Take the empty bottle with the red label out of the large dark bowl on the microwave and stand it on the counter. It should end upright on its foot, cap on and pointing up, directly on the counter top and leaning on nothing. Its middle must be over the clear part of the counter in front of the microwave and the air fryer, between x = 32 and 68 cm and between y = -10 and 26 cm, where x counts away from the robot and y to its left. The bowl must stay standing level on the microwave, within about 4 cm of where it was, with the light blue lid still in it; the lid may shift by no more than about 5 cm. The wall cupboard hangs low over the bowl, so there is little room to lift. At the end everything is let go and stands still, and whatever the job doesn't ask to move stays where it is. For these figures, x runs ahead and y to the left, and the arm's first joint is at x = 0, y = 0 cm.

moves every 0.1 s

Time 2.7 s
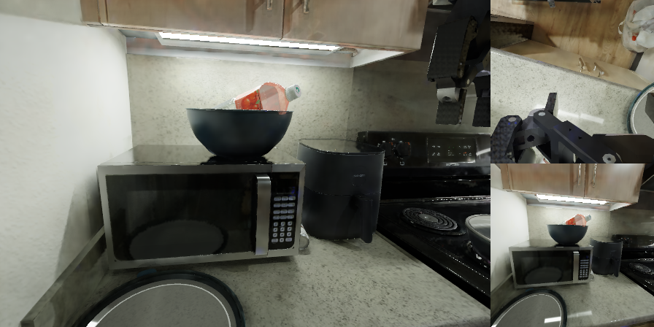C512 R567506324499600495411497454088e645449237

R497498508504499503500
R494495515507498505500
R489491529514496510500
R488488538519494514500
R487485546524492517500
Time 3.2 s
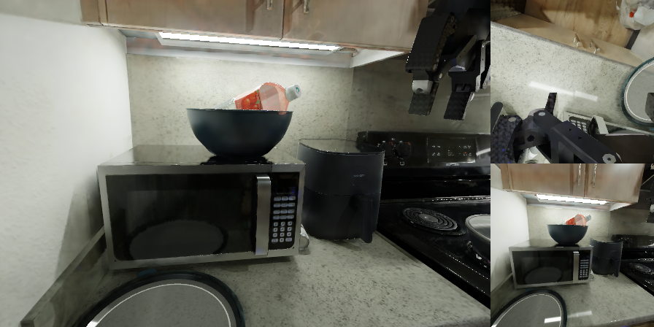C512 R561503333489599508413494451088e646450236

R488484550527491518500
R488483551529491519500
R487483551529490519500
R486483549529490520500
R484483548528490520500
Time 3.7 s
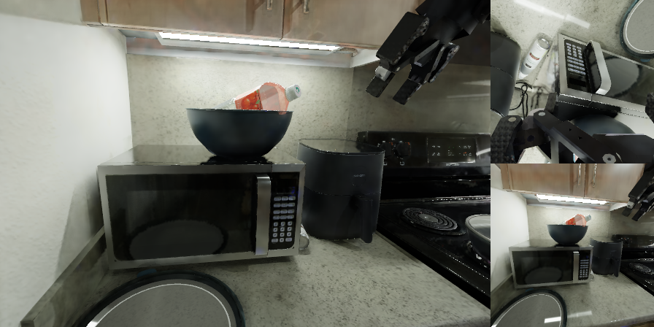C512 R554496354463585539420493440088e650451234

R483484548528490520500
R482484548528490520500
R481484549528489520500
R479485551527489519500
R481488547524491517500
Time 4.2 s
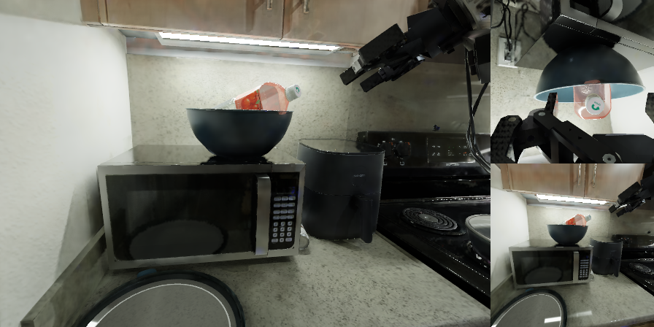C512 R547488373438553558429495429088e656449246

R482490543521492514500
R485493533516494510500
R488493524513495507500
R493492514508497504500
R496491508505498502500
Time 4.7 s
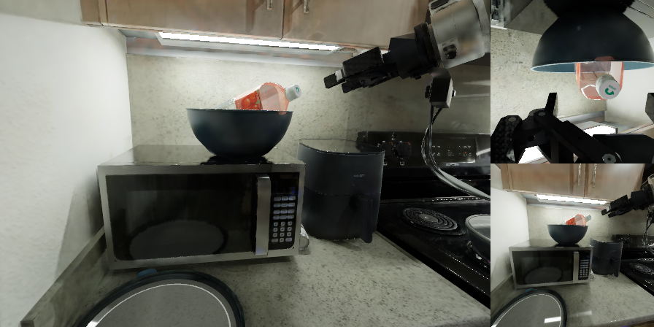C512 R543488383429535561434498425088e662449269

R498491505504499501500
R499491503503499500500
R499493503503499500500
R500493503
R500494502
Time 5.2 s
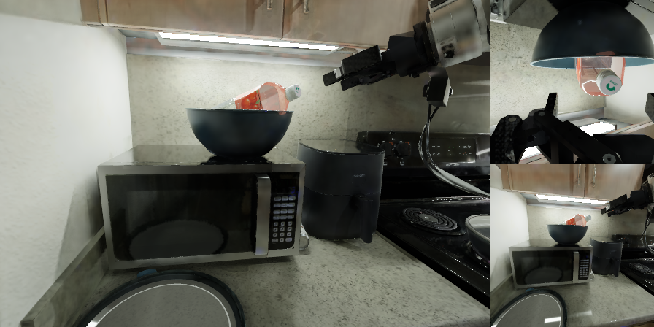C512 R542486384429533562434500425088e662449270

R500496501
R500498500
hold
hold
hold
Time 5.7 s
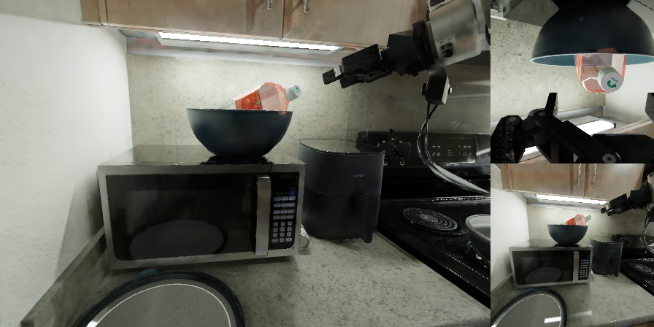C512 R542485384429533562435500424088e662449271

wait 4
R486504503
R472506506
R468507508
R465508514
R468507518
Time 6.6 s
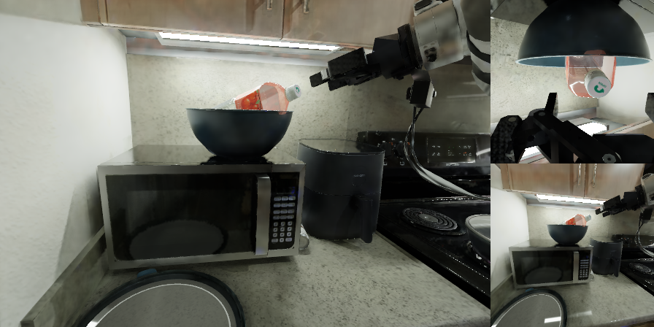C512 R535487384427532560436501423088e659448276

R472506519499503501500
R476504518499503501500
R480503516500503501500
R484501514
R487500512
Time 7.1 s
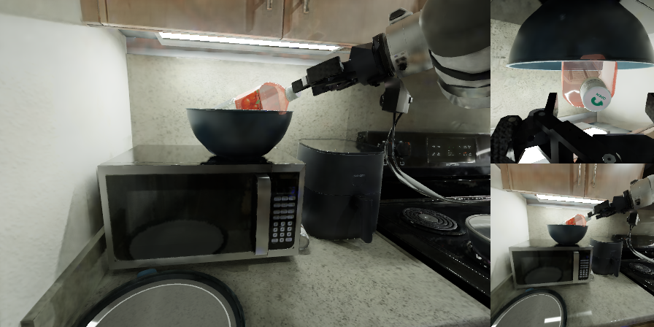C512 R528490387428533561436500423088e651447282

R489500512
R489500511
R489500511
R489499510
R491498508
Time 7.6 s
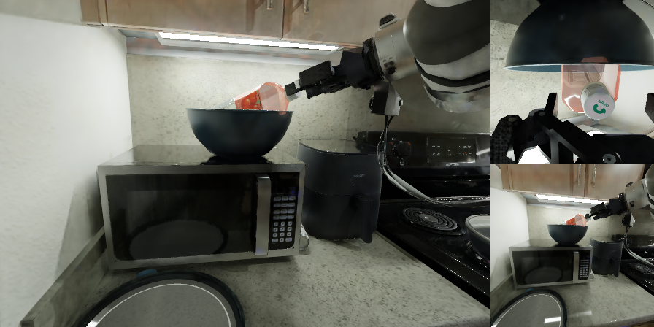C512 R525491390428533561435500424088e648447285

R493497507
R495497506
R496497505
R497496504
R497496504
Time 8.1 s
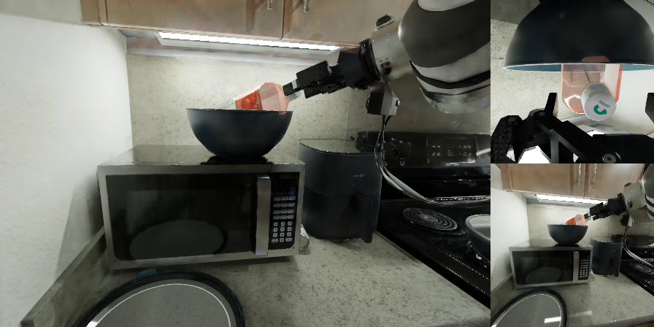C512 R524491390428532561435500424088e647447285

R497497503
R499499503
R500500502
R501501502
R502500501
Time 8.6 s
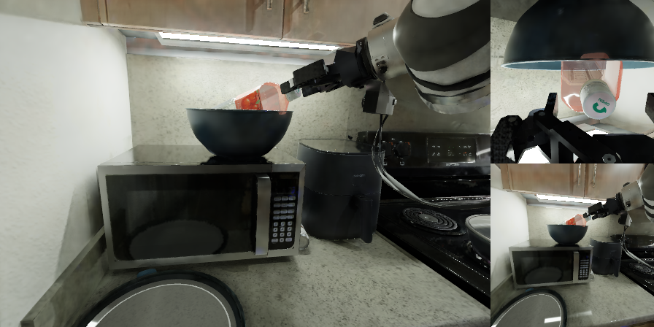C512 R523490391428532562434500425088e645446285

R502500501
R502500500
hold
hold
hold
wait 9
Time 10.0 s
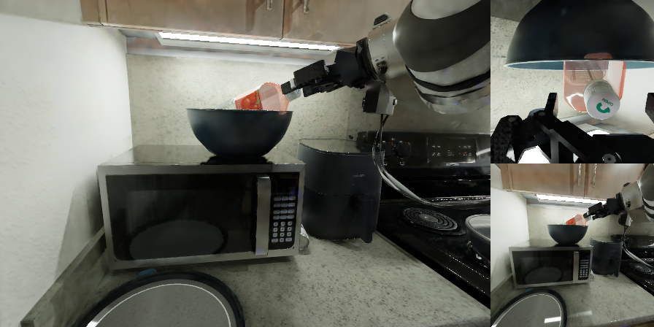C512 R523490392429532563434500425088e645446285

R500500498499500500460
R500500498499500500460
R500501499499500500460
R501502499499500500460
R501503499499500500460
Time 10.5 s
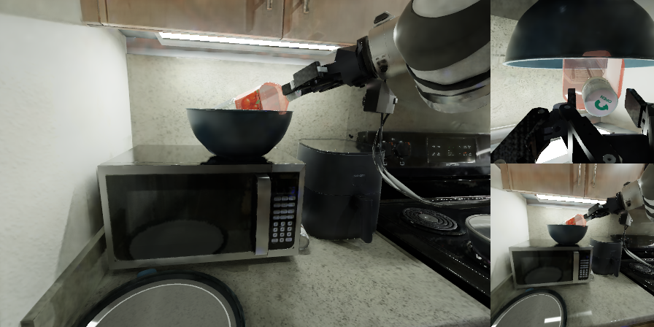C512 R523490391429532563434500425049e645446285

R501503500499500500460
R500502500499500500460
R500501500499500500466
R500501500499500500469
R500500500500500500469
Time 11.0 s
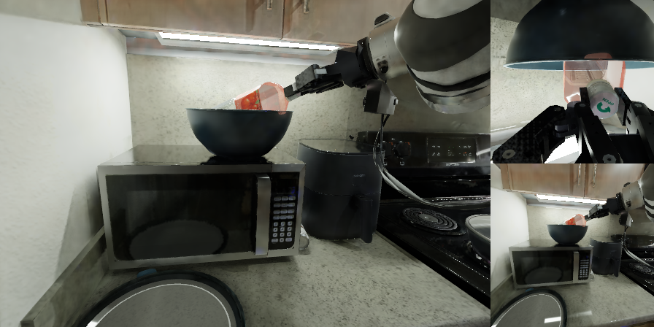C512 R524490391429532562434500425031e645446284

R500500500500500500469
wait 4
R499493500
R499487500
R501476499
R504466498
R513459491
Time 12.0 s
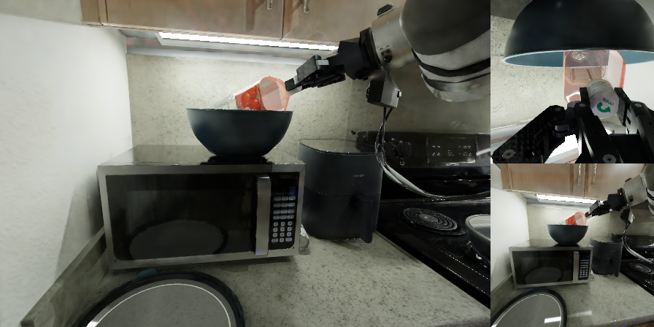C512 R524485390429533562434498425031e647446280

R522455485
R535458474502500500490
R545462464503499500490
R553468456
R558473449
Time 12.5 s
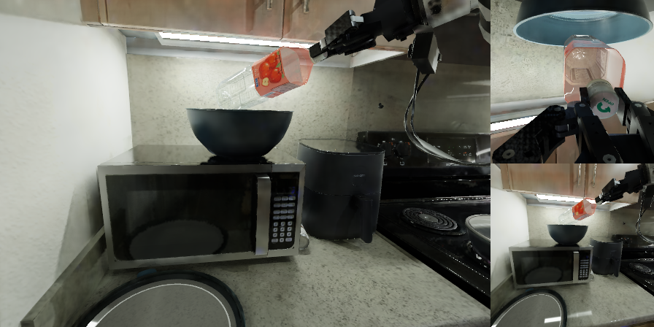C512 R536470381428531562434499425031e656447262

R560476446
R561478445
R561480445
R560481446499501500490
R560482446497501498490
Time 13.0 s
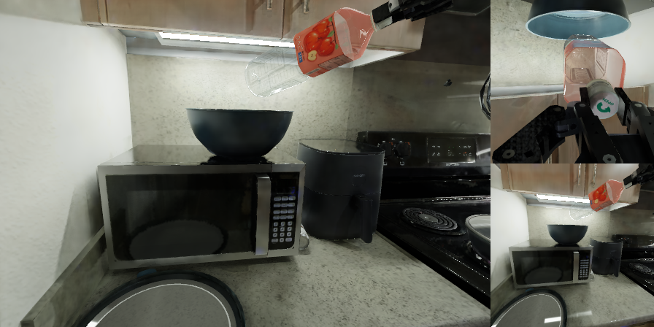C512 R556460362427532561436500423031e671460236

R560483447495502496490
R558493454490502490490
R556503461486503485490
R543519478482503480490
R530528495480504478490
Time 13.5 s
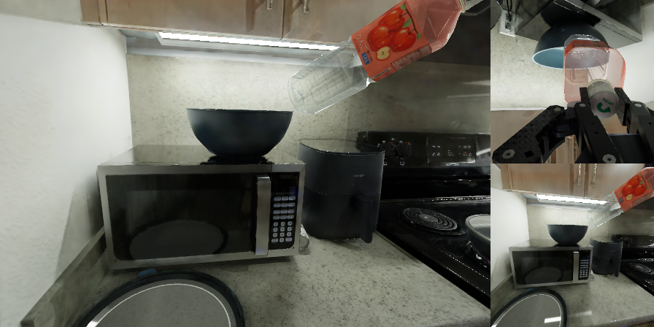C512 R576461344433551554437500422031e674475217

R515537513478504476490
R505544525477504475490
R498549536477504474490
R495552543476504473490
R493555549477505473490
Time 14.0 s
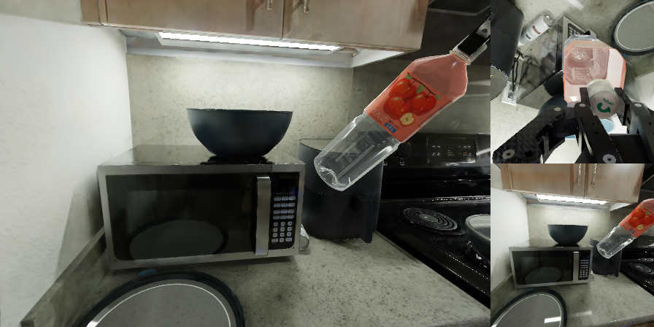C512 R578480346454581536438499422031e665464223

R493557552477505473490
R492559554478505473490
R492561554479504474490
R492562552481504476490
R492564550482504477490
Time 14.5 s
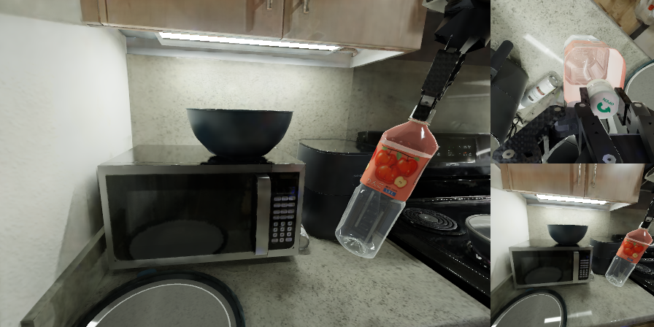C512 R575504358481597512437498422031e648447245

R494560543486504481490
R496555538489504484490
R498544530493503488490
R500535524496503491490
R502523519499503494490
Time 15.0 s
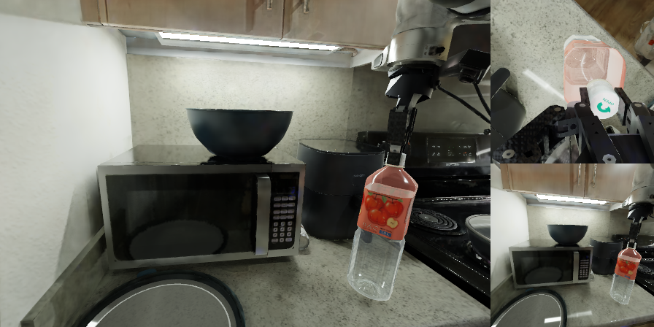C512 R573524365496600498437496423031e635443263

R502515517501503495490
R502507516502503497490
R502503516503503497490
R501502516503503498490
R501501516503503498490
R501501516503503498490
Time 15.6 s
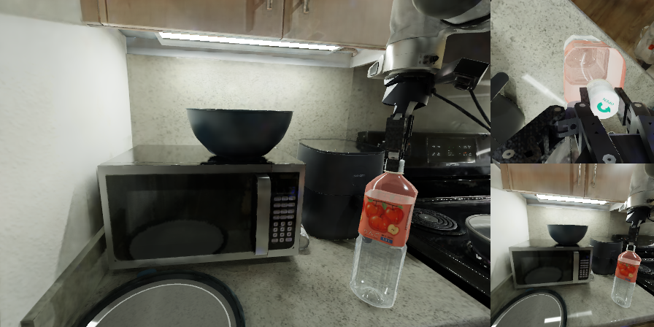C512 R573527365498600497437496423031e634443265

R501501516503503498490
R501502514503503498490
R499502511502502498490
R499502506
R499501503
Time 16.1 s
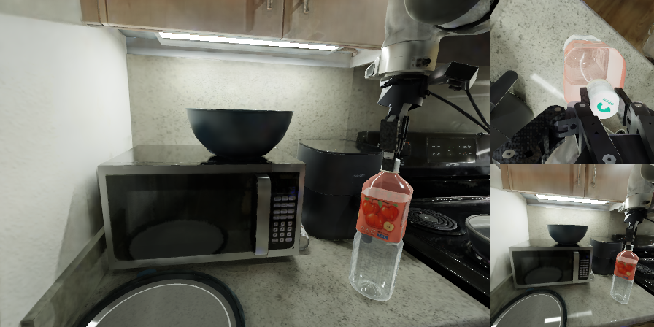C512 R573527369500600499435499424031e633443266

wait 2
R501499499
R501499498
R501499498
R501499498
R501499498
R501499498
R501499498
R501500498
R501500498
R501500498
R501501498
R501501498
R501501498
R501504498
R501507498
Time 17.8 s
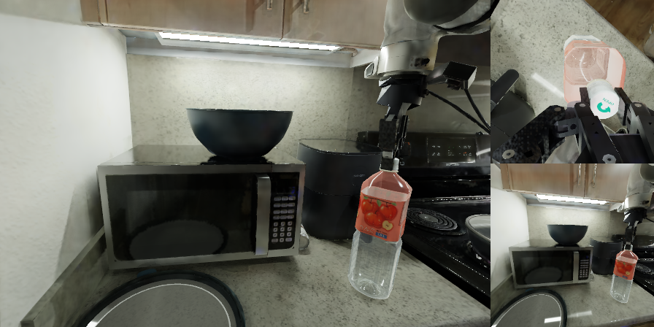C512 R573527369500600499434500425031e632443267

R501510498
R500511499
R499512501
R499512502
R498512503
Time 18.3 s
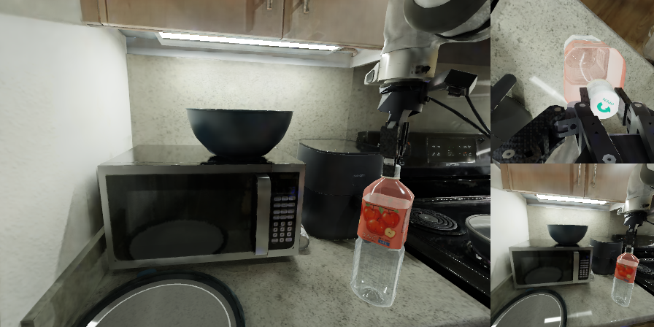C512 R574530368501600498434499425031e632443267

R498512503
R498510503
R500500500
hold
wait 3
R500501500500500500540
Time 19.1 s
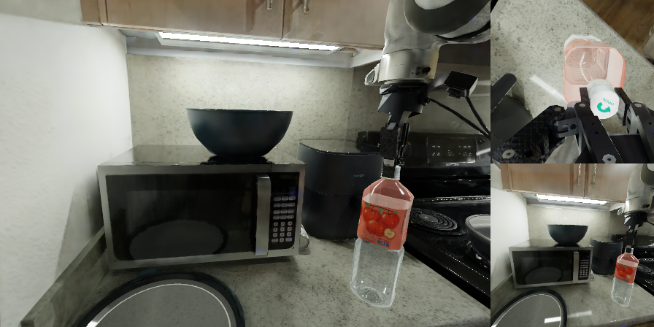C512 R574530368501600499434499424031e633443266

R500500501500500500540
R499500501500500500540
R499500501500500500540
R499501501500500500539
R500501501500500500529
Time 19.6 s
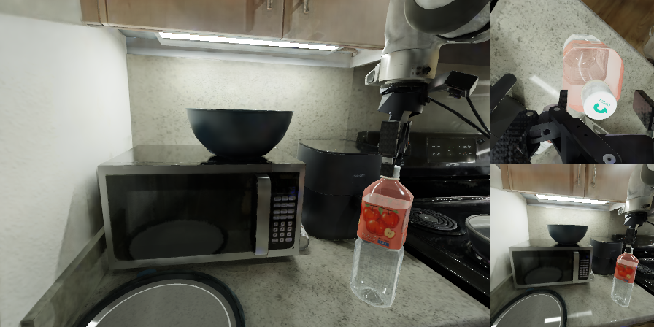C512 R574530368501600499434499424073e633443266

R500501501500500500519
R499501501500500500510
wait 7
R500485501
R500469501
R500447501
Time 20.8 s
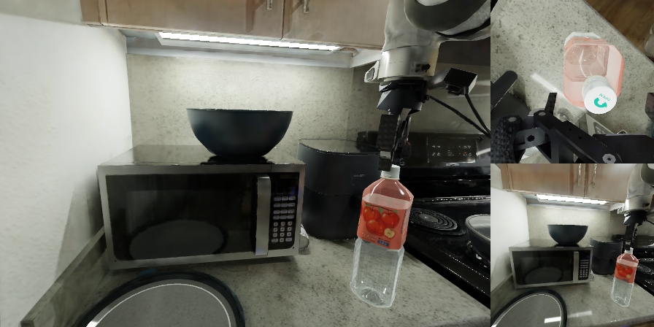C512 R573528369500600500434500424088e633443266

R501431498
R502442496
R503461496
R503482495
R503494496497500498500
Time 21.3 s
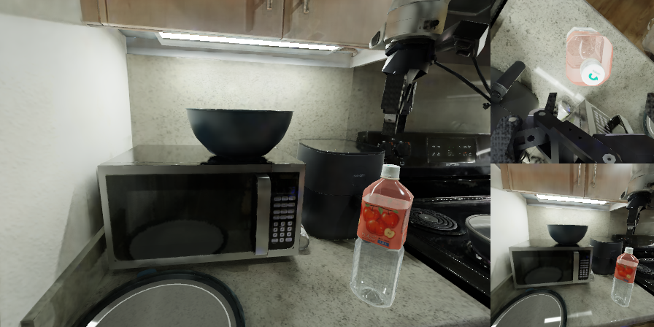C512 R573513369499600501435500424088e634443265

R503497496497500498500
R503497496497500498500
R502496498
R501496500
R500497501
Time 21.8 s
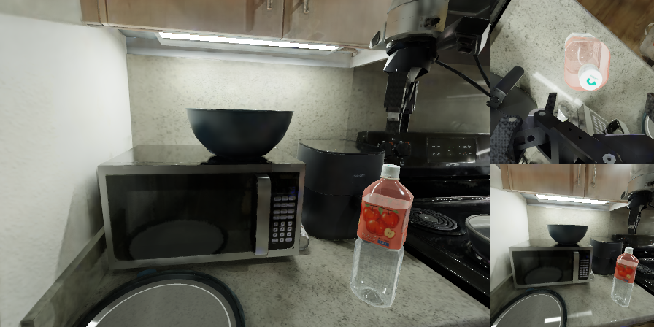C512 R574512368501600499434500424088e633443265

hold
hold
hold
hold
hold
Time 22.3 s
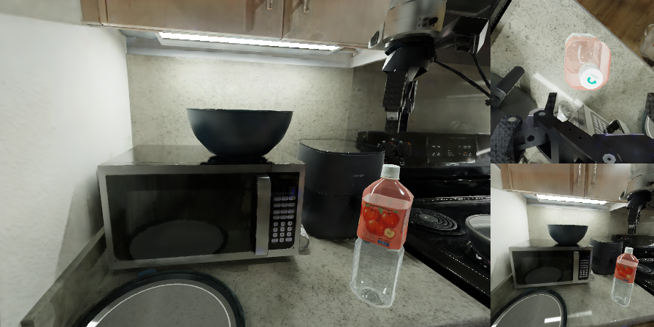C512 R573512368501600499434500424088e633443266

hold
hold
hold
hold
hold
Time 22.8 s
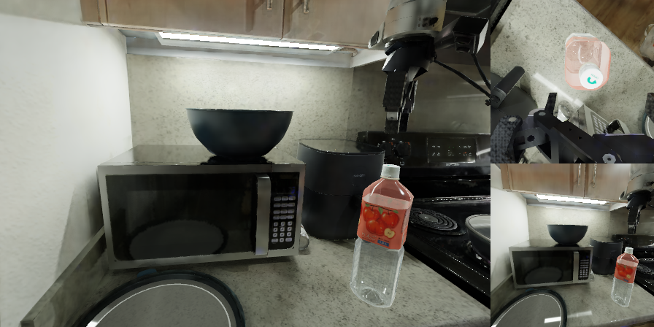C512 R573512368501600499434500424088e633443266

hold
hold
hold
hold
hold
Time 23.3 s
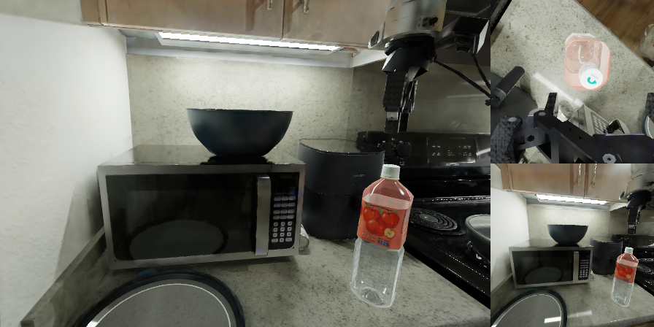C512 R573512368501600499434500424088e633443266

done
